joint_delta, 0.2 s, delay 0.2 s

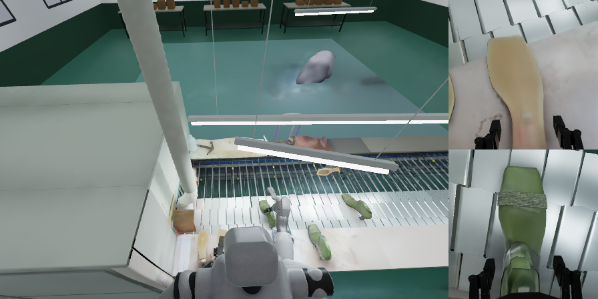R joints 19 -4 9 -80 -72 68 70, 487 -243 67, 29 6 -95, 22 -97 1, 71. L joints 24 38 46 -123 -43 28 48, 237 109 48, 60 -14 -79, -23 -97 0, 65. Camera -95 79 1362, 68 0 -74, -2 -100 -2

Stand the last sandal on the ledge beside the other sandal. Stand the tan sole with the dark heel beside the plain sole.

R522487517550511491465501 L519523501450523491519502
